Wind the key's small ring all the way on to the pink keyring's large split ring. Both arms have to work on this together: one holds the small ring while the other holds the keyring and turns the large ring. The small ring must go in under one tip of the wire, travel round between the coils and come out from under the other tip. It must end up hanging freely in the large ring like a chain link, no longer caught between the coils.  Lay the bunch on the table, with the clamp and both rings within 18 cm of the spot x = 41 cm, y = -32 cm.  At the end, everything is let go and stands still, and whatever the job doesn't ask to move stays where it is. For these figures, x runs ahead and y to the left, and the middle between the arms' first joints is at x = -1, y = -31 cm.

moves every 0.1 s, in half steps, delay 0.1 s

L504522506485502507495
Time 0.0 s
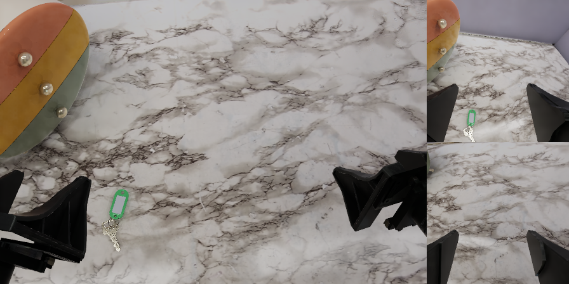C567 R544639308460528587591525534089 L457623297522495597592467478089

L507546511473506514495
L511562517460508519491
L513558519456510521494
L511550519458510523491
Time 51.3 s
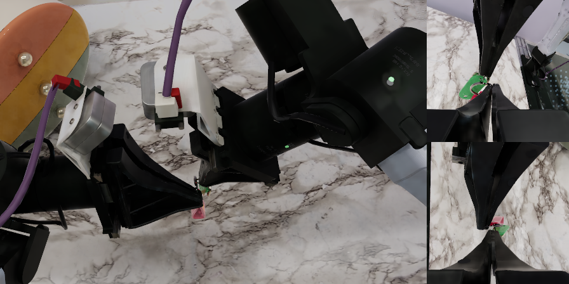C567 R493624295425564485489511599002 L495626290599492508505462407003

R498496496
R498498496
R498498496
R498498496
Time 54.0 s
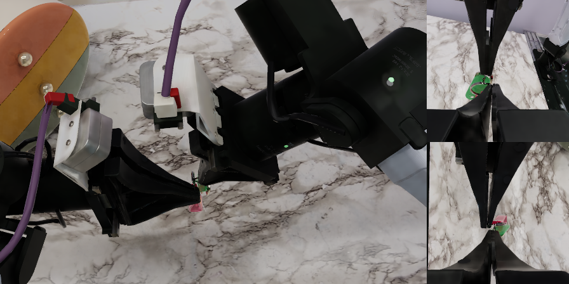C567 R492623295425565485489510599002 L494628291600493507505483402003

L504506480556500507497
L506506480554500506497
L508508479554502506497
R502502500 L508510479554502506497
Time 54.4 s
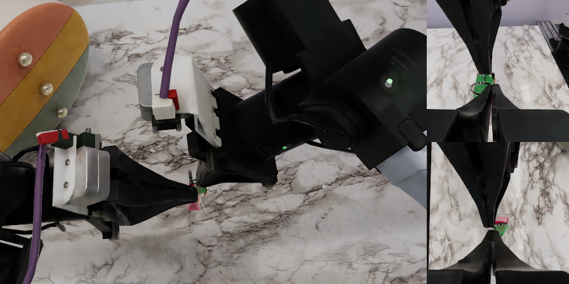C567 R492623295425564485489510599002 L494629291600494506506508401003

R504502500 L506510480554500506497
R504502500 L506510480554500506497
R506502500 L506510480554498506497
R506502502 L508512481554496508497
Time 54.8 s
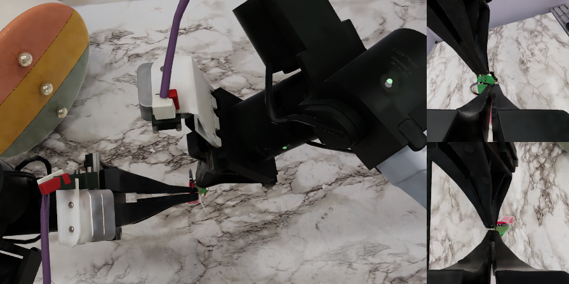C567 R492623295425564484488511599002 L494630291600495505506533406003

R508502503 L507512483552494508497
R508502503 L505512482552494508497
R510502503 L505514484552494508497
R512502505 L505514484551494510497
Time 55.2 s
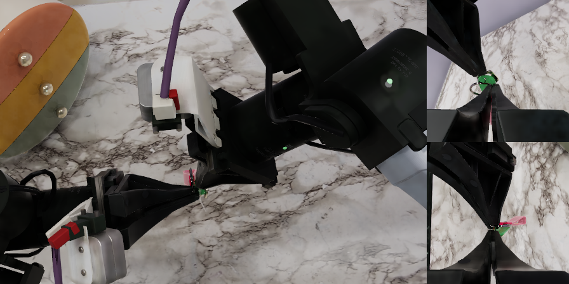C567 R492623294425564484488511599002 L494631292600497508508555417003

R512502505 L505514484551494510497
R514504505 L503512482551494510497
R515504507 L504508480537498509497
R515504509 L504508478524502506497
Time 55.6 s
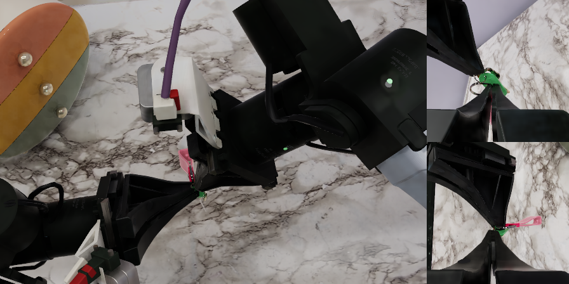C567 R491623294424563482487512598002 L494633294599499512509573432003

R515506511504504496499 L504506478512504503497
R515506511504504496499 L504508474504506502497
R515506511504504496499 L504510474502506502497
R515506511504504496499 L504510472500506502497
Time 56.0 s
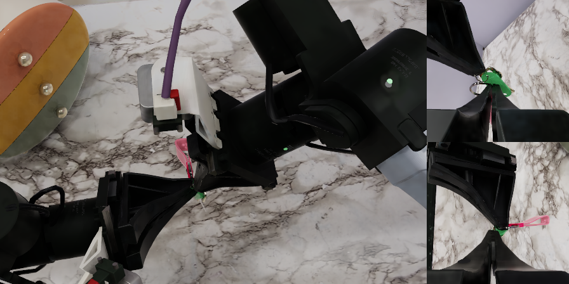C567 R491622293424562482487513598002 L494633295599500514509578438003

R513506511504504496499 L506508474500506502497
R511504509504504496499 L503506482
R509504511 L503504492
R505504510 L500504496
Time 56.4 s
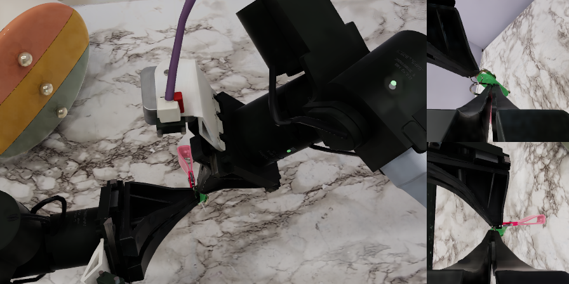C567 R492623293424563482487513598002 L494633292599500512507579439003

R503504510 L500506496
R503504508 L500506496
R503504508 L500504496
R503502508 L500504498
R503502508 L498504498
R501500508
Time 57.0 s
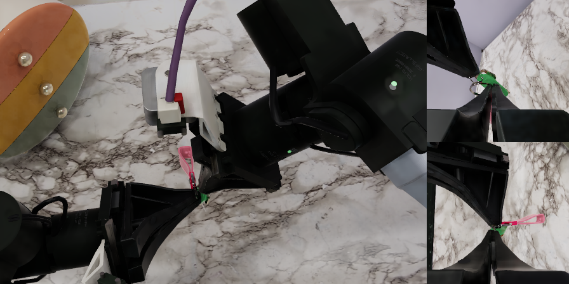C567 R492623293424563482487513598002 L494633292599500512507579439003

R502500506
R502500506 L500504496
R502500506 L500504496
R502500506 L500504496
R502500504 L500504498
R502500504
L498498506
L497498508
R498498496 L497498508
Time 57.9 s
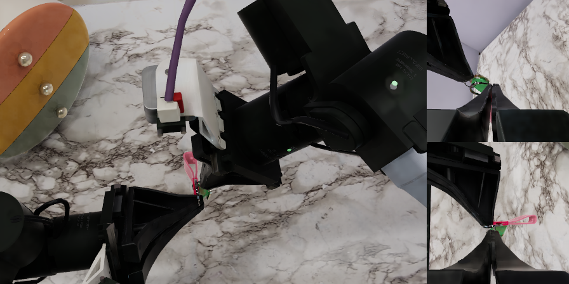C567 R493623294425564485489510599002 L495634290600501509505579439003

R496498496497498514499 L497500510514490499497
R494498496496498526499 L499502510530486496497
R494496496496498524499 L499502510546484500497
R494486498498500520499 L501494514558482501497
R492478501501500512499 L500486522564478501497
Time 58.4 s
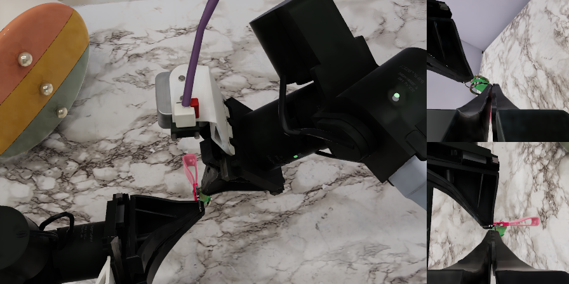C567 R493625294421559483487512598002 L495636290599500512506584446003

R494484500499500510499 L500492520564478503497
R496486496498500506499 L500494520564474503497
R496488496 L500496522564470503497
R498490496 L502494520562466505497
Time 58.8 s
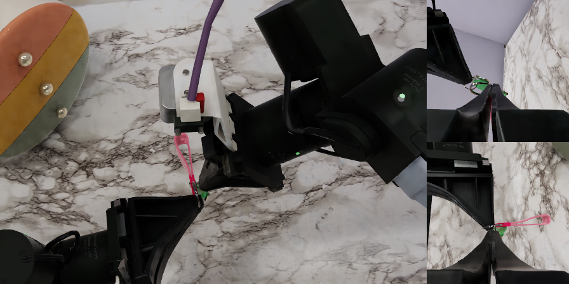C567 R492624294419557483487511599002 L495636292598498520508595470003

R496490498 L500494520560464505497
R496492498 L500492520560464507497
R496494498 L496492522559464509497
R496496498 L494494522559468513497
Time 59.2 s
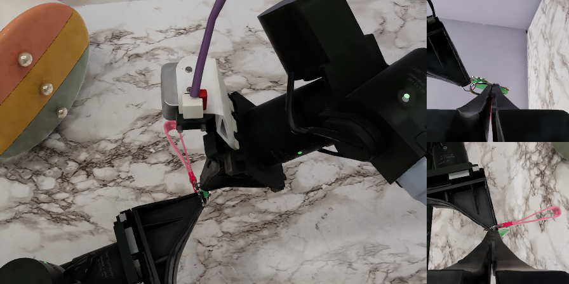C567 R493624294419556484488512599002 L496637294595495532507600496003

R496496498 L492494519559472517497
R496496496 L493494517561476519497
R496498496 L495494516560478523497
R498498496 L495494514560480523497
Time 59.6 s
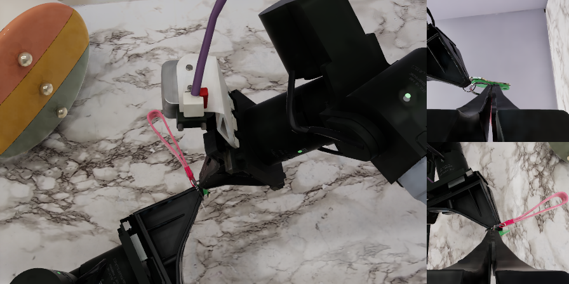C567 R493623295419556484488511599002 L495636297591493540498598521003

R498500494 L497496512560482525497
R498500496 L497494508547486518497
R498500494 L498492506531490511497
R498500496 L498492504520492504497
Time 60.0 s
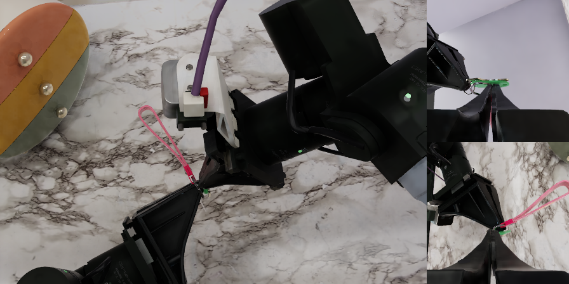C567 R492623295418556484488511599002 L494636298590494543486590542003

R498500496 L500492502514494501497
R498502496 L500492502510496499497
R498502496 L500494504508496499497
R498502496 L500494502508496499497
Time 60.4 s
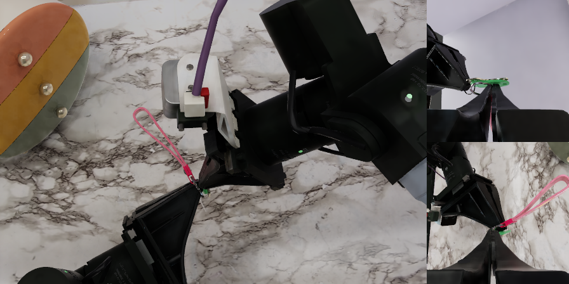C567 R492623295418555484488511599002 L494636299589494544484588545003

R498502498 L500494502506496498497
L500494502
L500494500
L500494500
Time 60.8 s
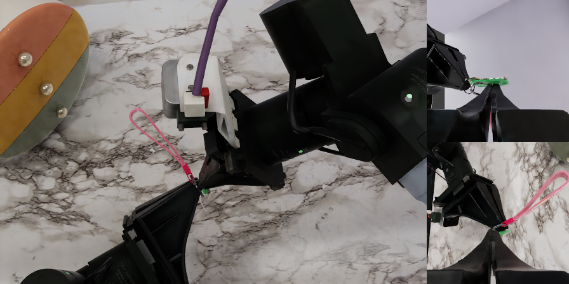C567 R492623295418555484488511599002 L494636299588493546483586547003

L502496498
L502496498
L502496498
L502496498
L502496498
L502496498
L502496498
hold
L500496498
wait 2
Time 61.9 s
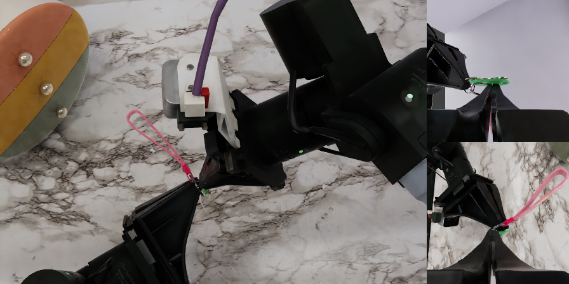C567 R493623294418556484488511599002 L494635299588492546483586547003

L500498500500502500514
L500498500500502500509
L500498500500502500508
hold
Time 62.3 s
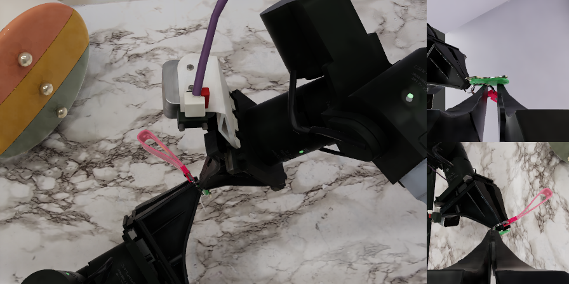C567 R493623294418556484488511599002 L494635299588492546483586548013

hold
hold
hold
L494498500
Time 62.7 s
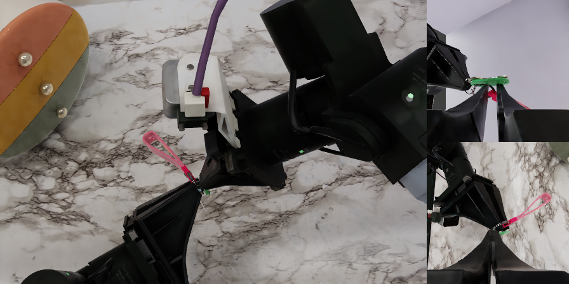C567 R493623294418556484488511599002 L494635299589492545483586548012

L490498495
L483498493500494496500
L475496488498490494500
L473488486497488490500
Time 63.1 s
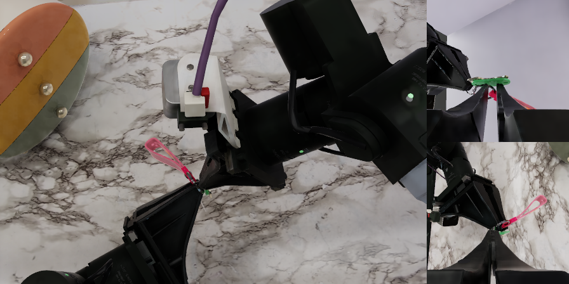C567 R493623294418556484488511599002 L494635298589492545484586548012

L477478488493488485500
L483468491493488483500
L487468489489488483500
L489474489487488485500
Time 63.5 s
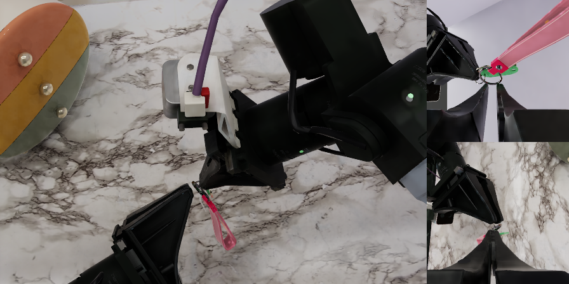C567 R493623294418555484488511599002 L491632296587488548486587547012

L489480491485488487500
L490500499450498470500
L492516505418508453500
L491526507391516437500
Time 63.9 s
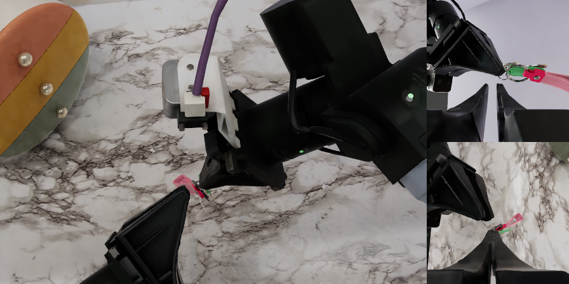C567 R493623294418555484488511599002 L491625293584481550496591542012

L493530507377522428500
L497532508370526423500
L501532508368528421500
L503526510366528421500
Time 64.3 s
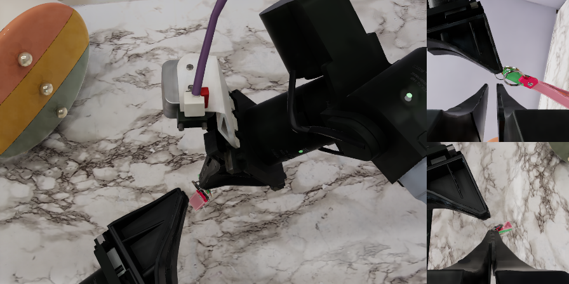C567 R493623294418556484488511599002 L491627291584479551529595492012

L501516510368528419500
L501512508368530417500
L504514502370532415500
L508514499370532415500
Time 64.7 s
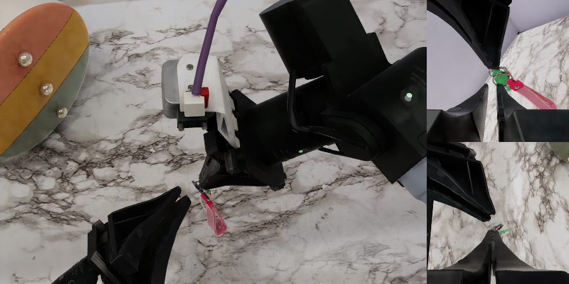C567 R493623294418556484488511599002 L492629291581478554556558441012

L510510497370534415500
L510508497370534415500
L510510501370534415500
L508508499403524438500
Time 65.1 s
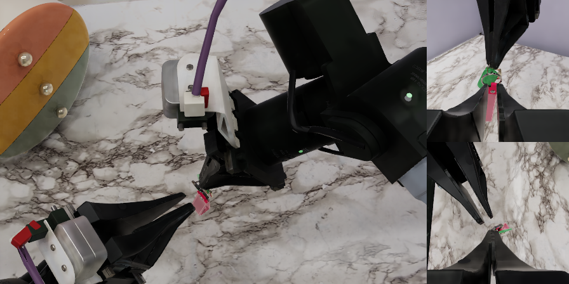C567 R493623294418556484488511599002 L493628289579477556556492418012

L508500499439516459500
L506490498470510477500
L504490502487504487500
L502490506493502493500
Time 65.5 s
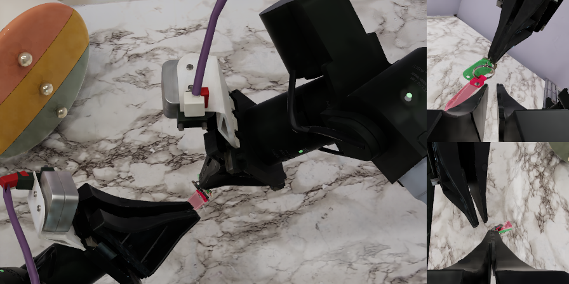C567 R493623294418556484488511599002 L494628287579480557545455423012

L499492510
L499494510
L499500508
L500504502
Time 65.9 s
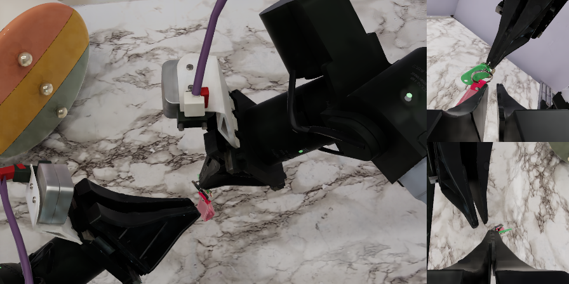C567 R493623294418556484488511599002 L494627288579479557543452423012

hold
hold
hold
hold
